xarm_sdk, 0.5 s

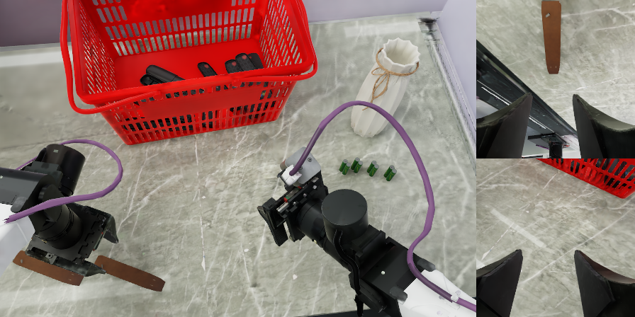R 288 -65 161, 71 59 -39, 64 -77 0, 60. L 205 231 127, 0 0 -100, 94 -35 0, 50. Camera 14 0 870, 44 0 -90, -1 -100 0
right.set_servo_cartesian([288.3, -64.7, 160.6, 179.4, -67.3, 40.5])
right.set_gripper_position(547)
left.set_servo_cartesian([204.8, 231.4, 127.0, 179.9, 0.0, 69.3])
left.set_gripper_position(462)

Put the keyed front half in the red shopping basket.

finish()
